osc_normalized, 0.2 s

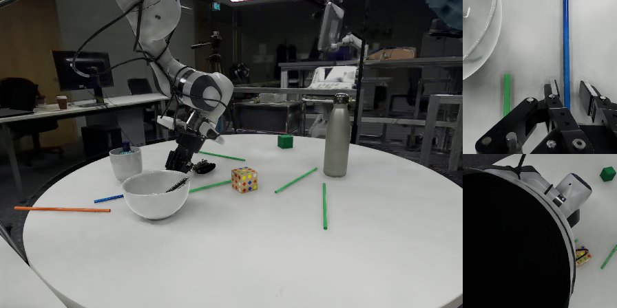R 534 71 16, -53 20 -83, 37 93 0, 30. Camera 54 -564 326, 74 61 -28, 63 -78 -2

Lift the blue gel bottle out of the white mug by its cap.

[0.002, -0.001, 0.029, 0.000, 0.000, 0.000, 0.31]
